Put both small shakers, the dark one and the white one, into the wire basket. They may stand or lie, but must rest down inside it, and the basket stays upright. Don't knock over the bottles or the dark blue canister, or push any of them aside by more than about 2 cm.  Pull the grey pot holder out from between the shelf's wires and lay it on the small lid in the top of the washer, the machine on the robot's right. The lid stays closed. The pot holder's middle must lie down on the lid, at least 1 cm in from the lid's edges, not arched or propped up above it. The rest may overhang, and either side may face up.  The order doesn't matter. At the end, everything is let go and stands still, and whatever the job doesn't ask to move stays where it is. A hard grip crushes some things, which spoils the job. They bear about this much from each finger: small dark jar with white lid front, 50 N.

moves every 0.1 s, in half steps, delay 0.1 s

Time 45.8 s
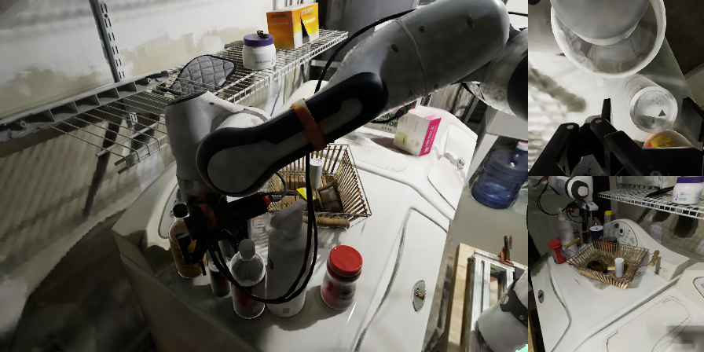C536 R480636348509598483413500450064e589534350

R497524492
R496518494
R495512496
R493506495
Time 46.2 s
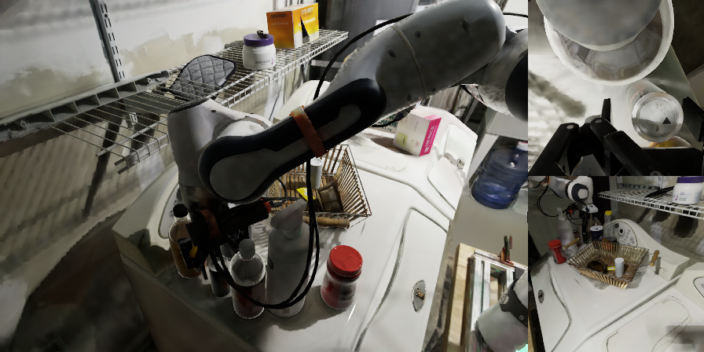C536 R480639348510598483413500450064e588535350

R493504495
R493502497
R494502498
R496502500
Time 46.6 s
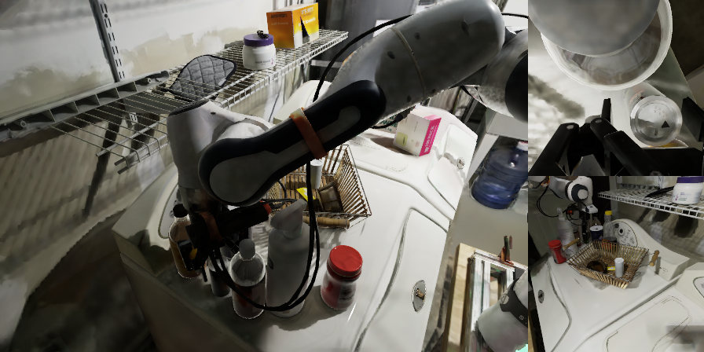C536 R480639347510598483413500450064e588535349

R495500502
R496500505
R496498505
R497498503
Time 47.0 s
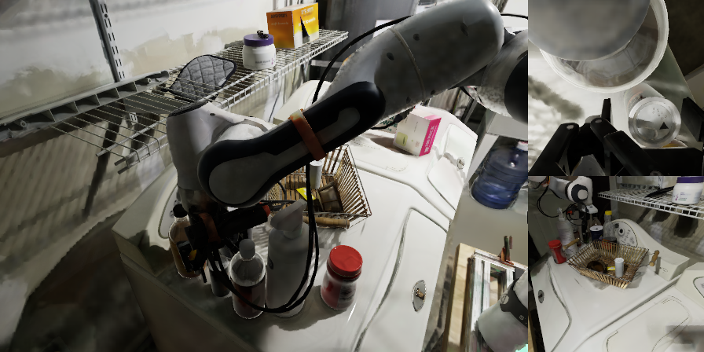C536 R480639347509598483413500451064e588535349

hold
hold
hold
hold
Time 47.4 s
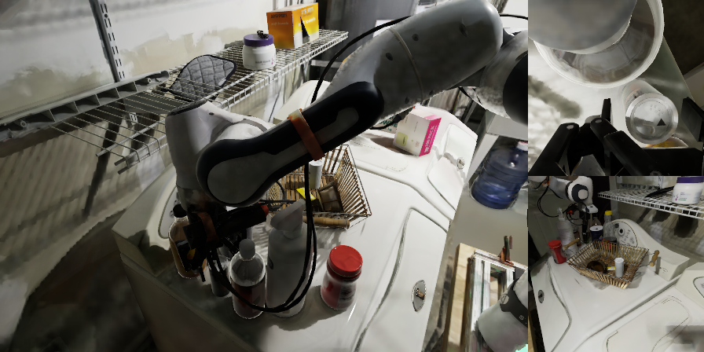C536 R479639347509598483413500451064e587535349

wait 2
R504500502501498498460
R504500502501498498460
R504500502501498498460
R502500501500498500460
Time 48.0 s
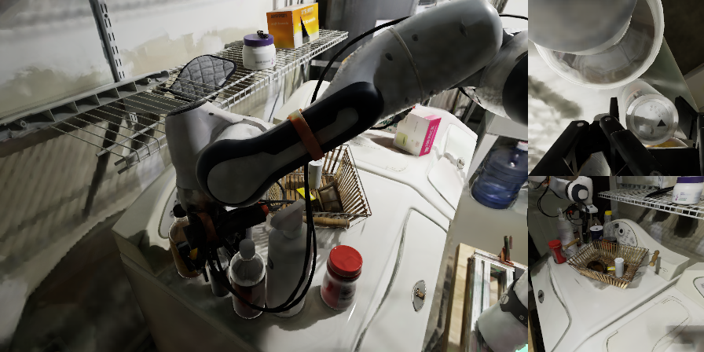C536 R479639347509598483413500451042e587535349

R501500503500498500460
R501500503500500500460
R501500503500498500460
R501500503500498500460
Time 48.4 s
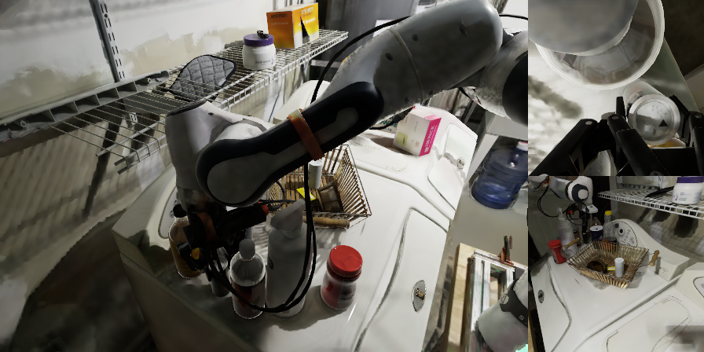C536 R479639347510598483413500451041e587535349

hold
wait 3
R497472503
R494446504
R492402508501502503490
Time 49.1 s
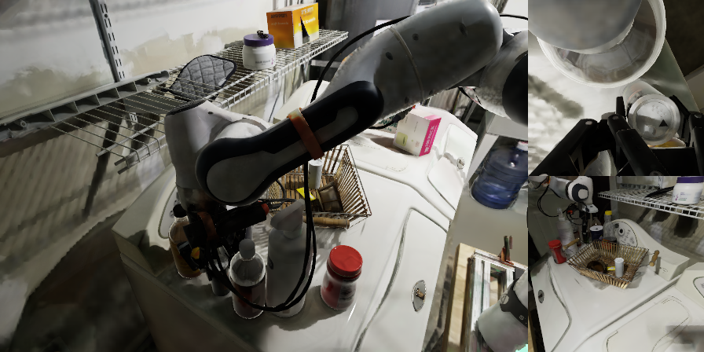C536 R479637347510598483413501450041e588535349

R493366510
R500342511
R506330511
R520336524499498502490
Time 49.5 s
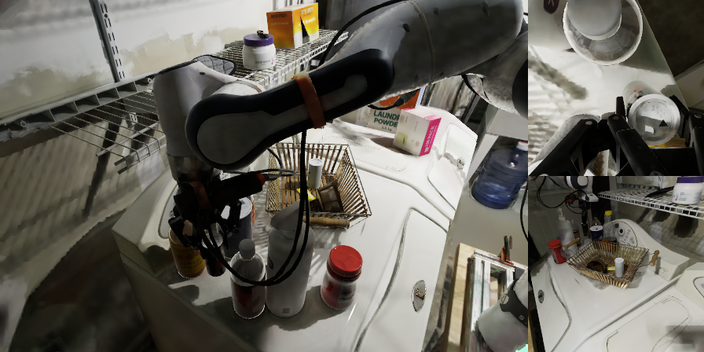C536 R478618350510598484413501450041e590533349

R530346537497496501490
R543386551497490501490
R551420559497488501490
R556448561496486500490
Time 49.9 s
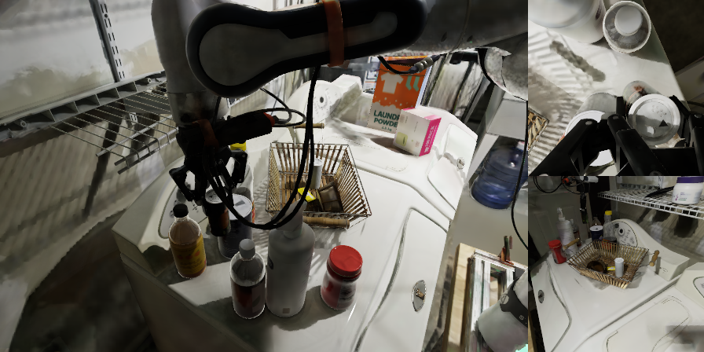C536 R483597357510598486415501447041e595529349

R544470543496488500490
R549482543496486500490
R555488544497484503490
R566490553497484503490
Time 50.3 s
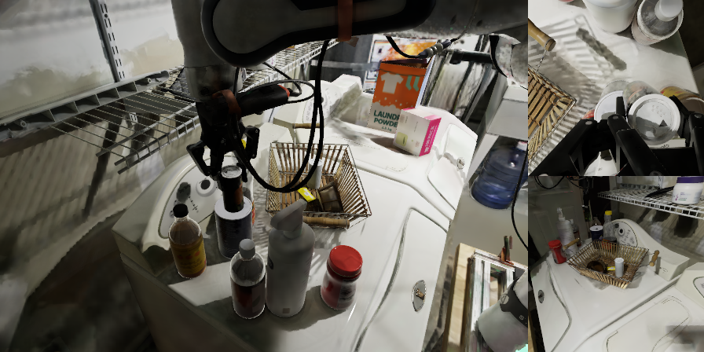C536 R488594367512598486419501441041e598527351

R560492542497488501490
R566494544497486501490
R569498543497484501490
R574502550497482503490
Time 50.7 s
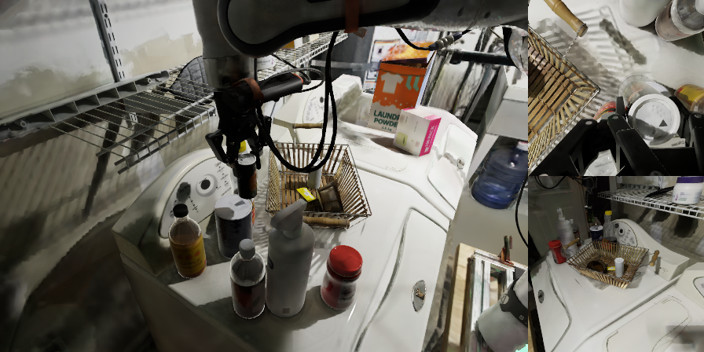C536 R496593376513598486424501435041e602525352

R564502539498486504490
R564504543498486504490
R565506546500486504490
R568510554500484504490
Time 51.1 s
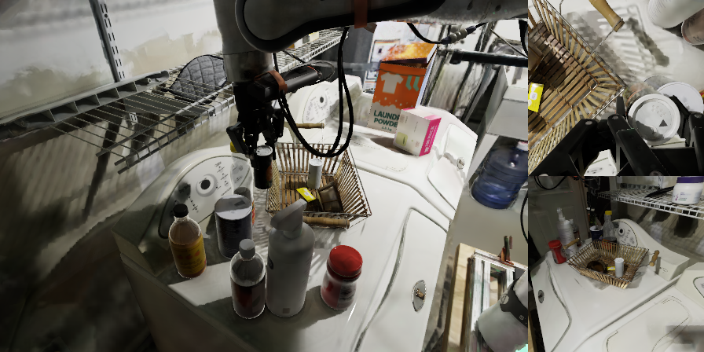C536 R504593384515598486429501429041e606523352

R558510543500488504490
R556518546502488505490
R557524549502486505490
R563530556504484506490
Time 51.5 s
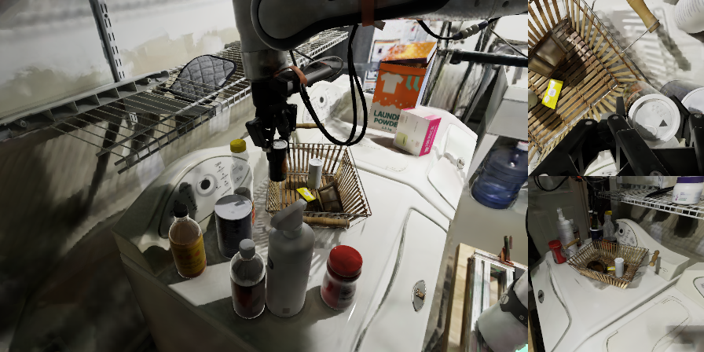C536 R511595392516598486433500425041e610521353

R551526544504488506490
R548540540504490506490
R546554535504492506490
R547568538504492506490
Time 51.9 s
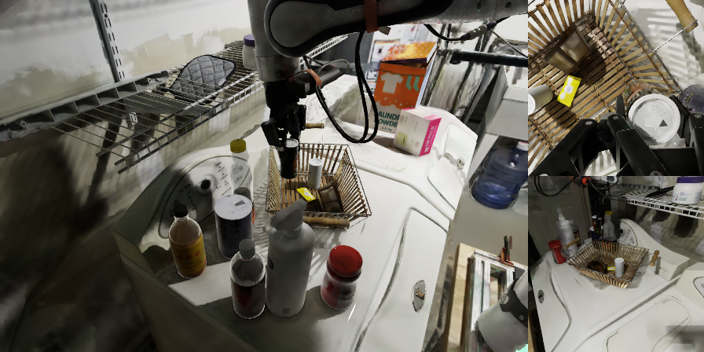C536 R519600401517598487438500421041e612520354

R538556527504494506490
R532564521504496506490
R529570515504498506490
R527582514505498504490
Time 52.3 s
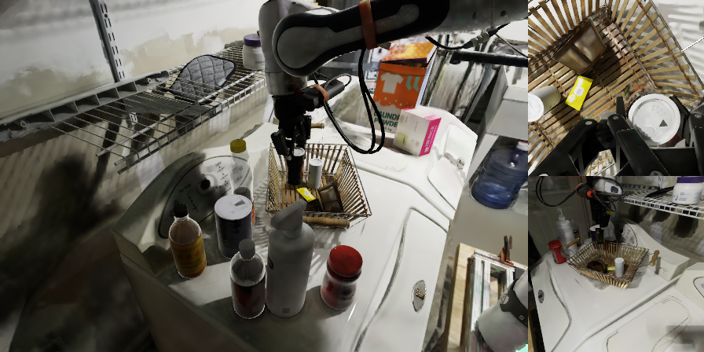C536 R523610405517598487440499420041e613520354

R522568510505498504490
R517574507
R509572504504500506490
R506572502504500506490
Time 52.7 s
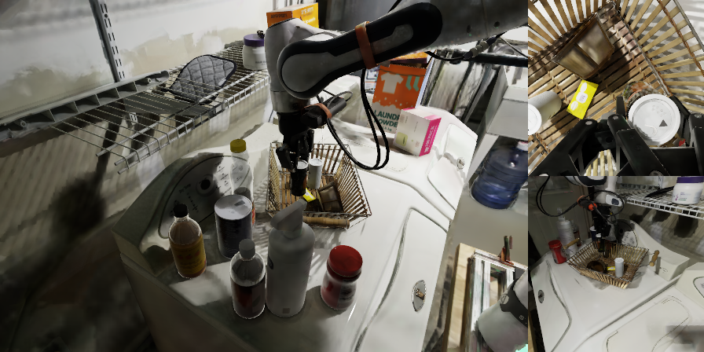C536 R526620407517598487440500420041e613520355

R506568502
R506556502
R505546504
R503536503
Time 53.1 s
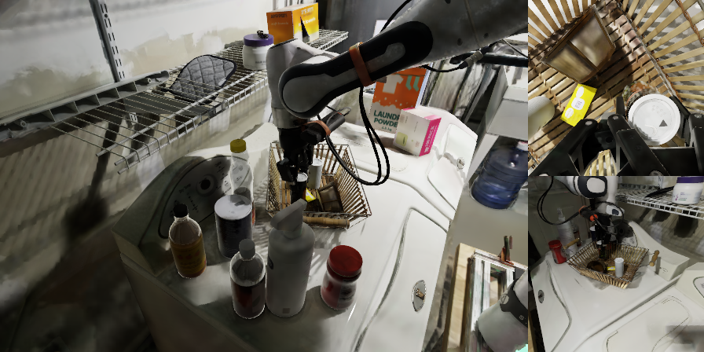C536 R526629407516598487440499420041e612521356

R503530503
R501526503
R501526503
R501526503
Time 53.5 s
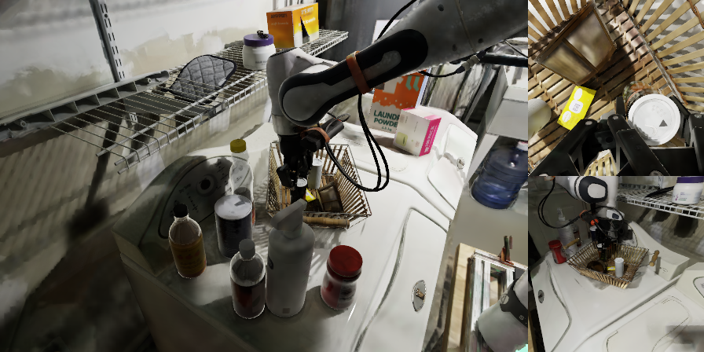C536 R526633407516598487440499420041e611522357

R504526502
R504522502
R504516502
R501510503
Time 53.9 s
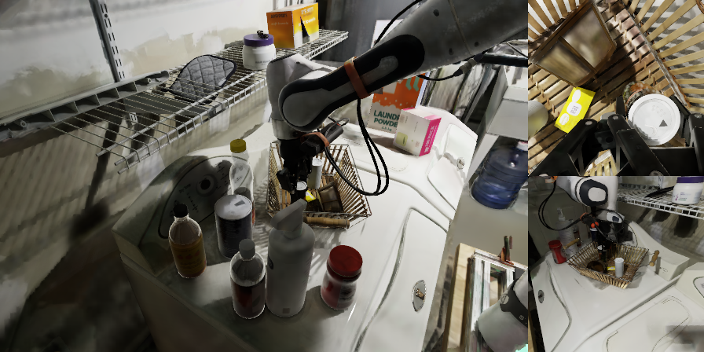C536 R526635407516598487440499420041e610522358

R501506503
R501506503
R504504502
R504502500
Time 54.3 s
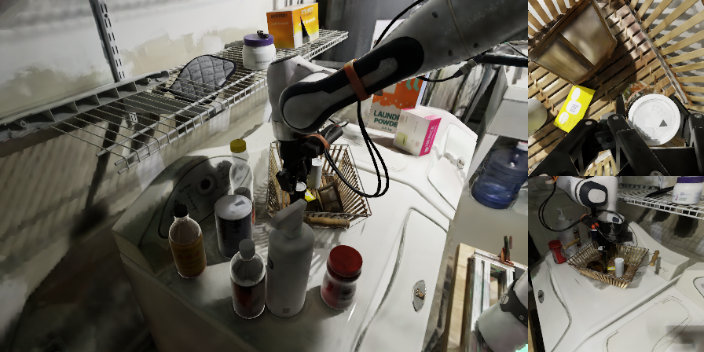C536 R526636407515598488440499420041e610522358

R505496498
R504494495
R504492495
R502494496
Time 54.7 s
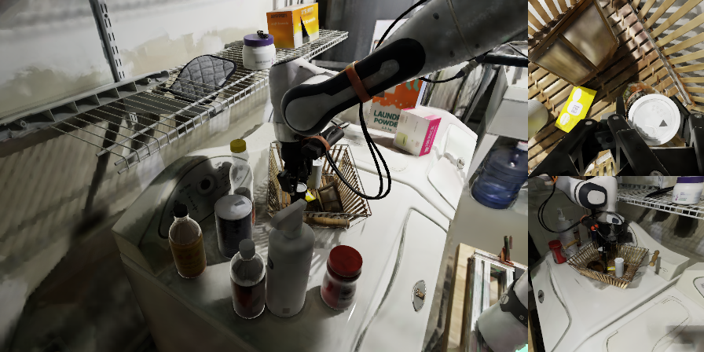C536 R526636407514598489440500420041e611522357

hold
hold
hold
hold
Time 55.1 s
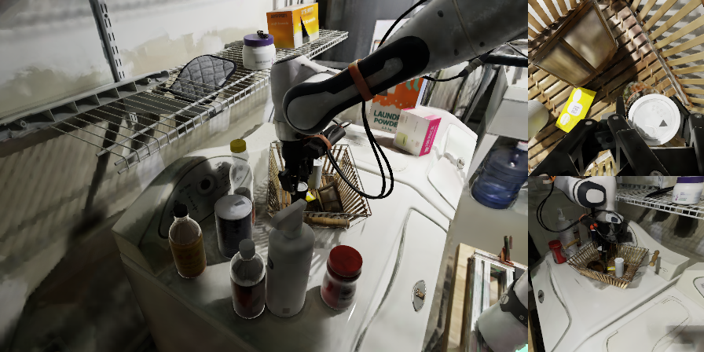C536 R527636407514598489440500420041e611522357

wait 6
R497502501498500499519
R497502501498500499519
R497502501498500499519
R497502501498500499513
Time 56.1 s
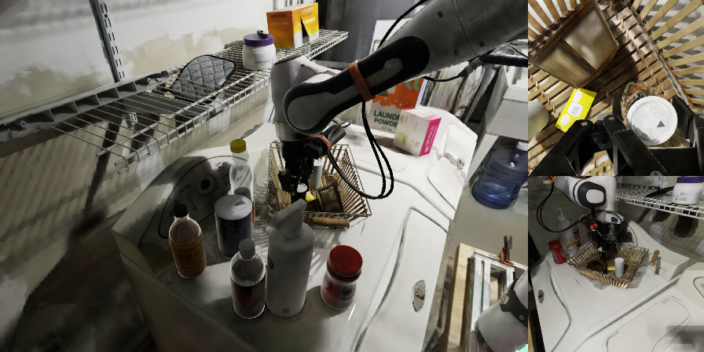C536 R527636407514598489440499420055e611522357

hold
hold
hold
hold
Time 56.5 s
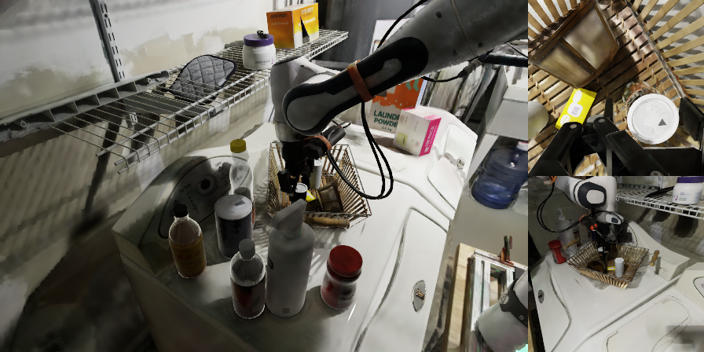C536 R527636407514598489440499420060e611522357

hold
hold
R502498496
R502498496
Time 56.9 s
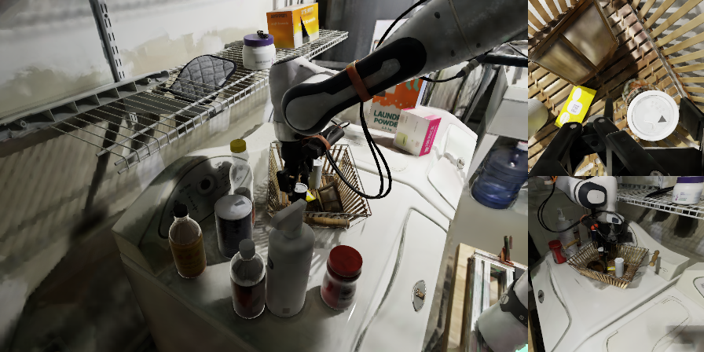C536 R526636407514598488440499420060e611522358

R501472498
R500446500
R491408511501502507500
R488376519503506514500
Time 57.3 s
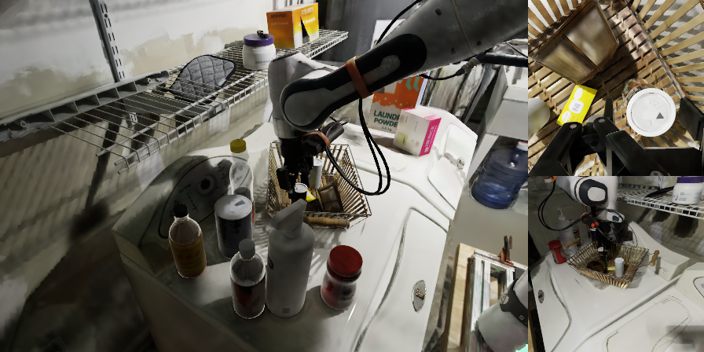C536 R526632408515598488440499420060e612521357

R480364537504512526500
R475362548504516537500
R472374560503518543500
R469386567503520547500
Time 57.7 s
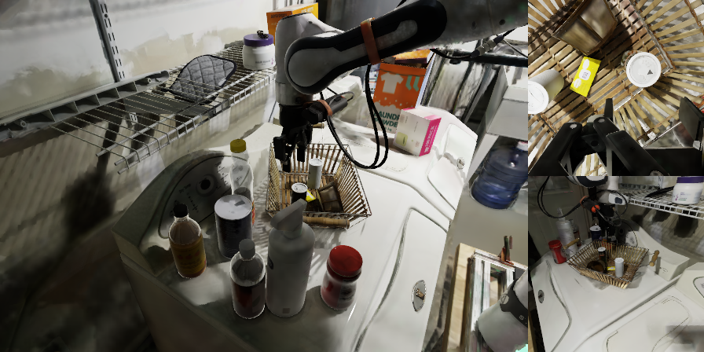C536 R521612415500599490436492424060e617519355

R462396573505520550500
R459400574506522551500
R457400573506522551500
R456398572506522551500
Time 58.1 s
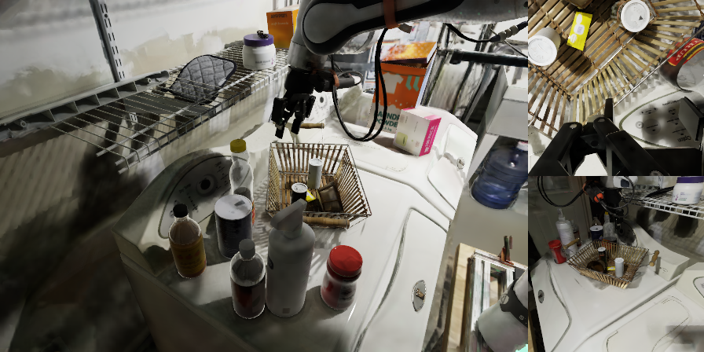C536 R515596427475596493432477430060e622517353

R457398573506522551500
R458400576507522549500
R458404576507522549500
R458408576507522549500
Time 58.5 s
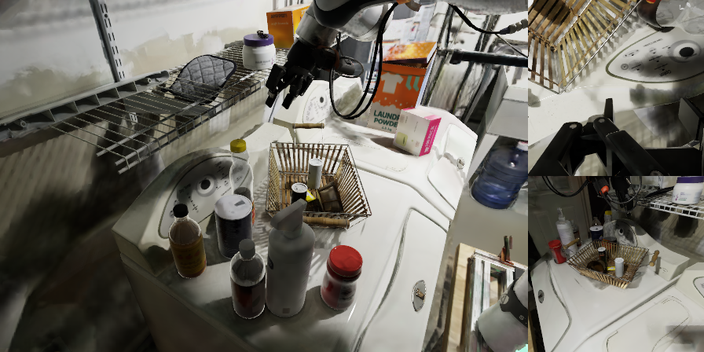C536 R508581438451587499433462437060e624516353

R458414578506522551500
R459420580506524551500
R458428582507524549500
R457436584505524548500
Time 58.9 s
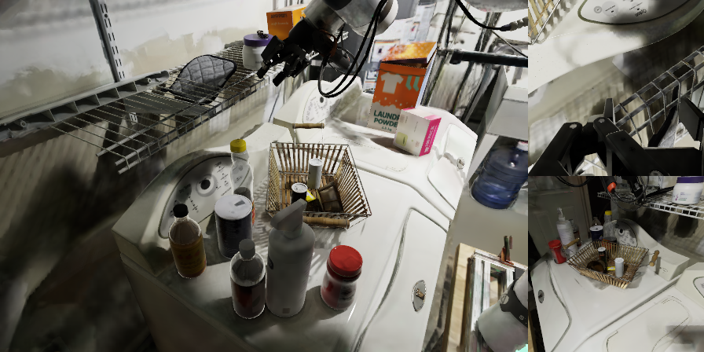C536 R502568448431572508438447442060e624517354

R460454577506522542500
R467470566505518533500
R474480554504516526500
R478484545504512521500
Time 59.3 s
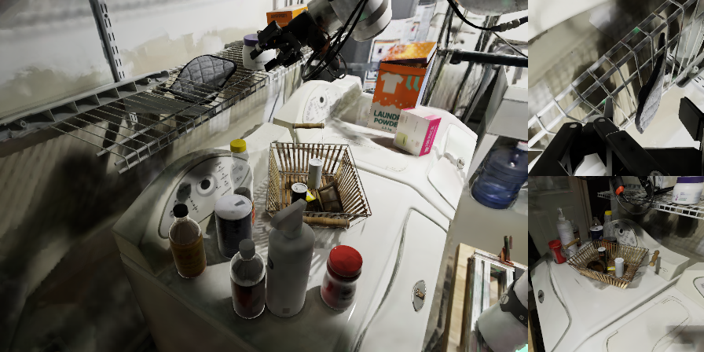C536 R496562457420558514445437446060e622518356

R483486539504512517500
R490490528503510512500
R491492526504510511500
R491494525504510511500
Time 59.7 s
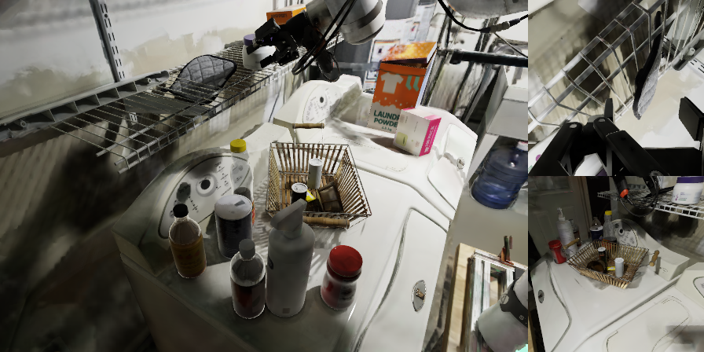C536 R494560460417553517447433447060e620519358

R493494527503510512500
R492496529503510512500
R494498528502508510500
R498500525501508507500
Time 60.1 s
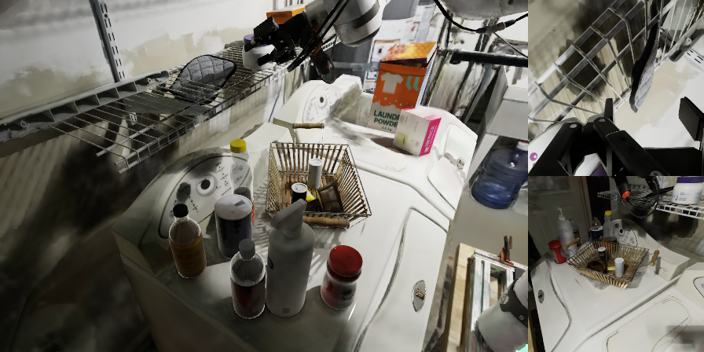C536 R493559462414548519450431448060e620519359

R500500520502508505500
R502500516503508503500
R503500514503506503500
R503500512501506503500
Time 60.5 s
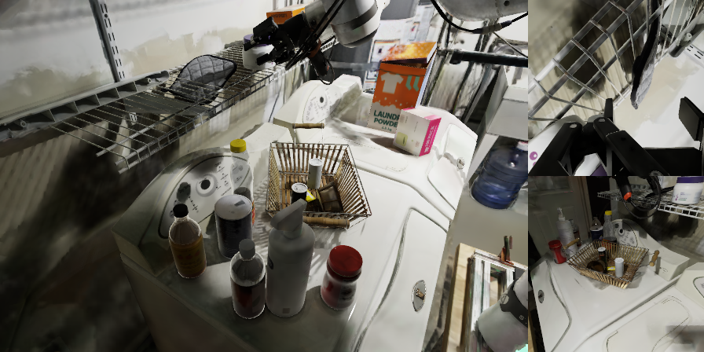C536 R492559463414547520450430448060e619520360

R502502510
R501502507
hold
hold
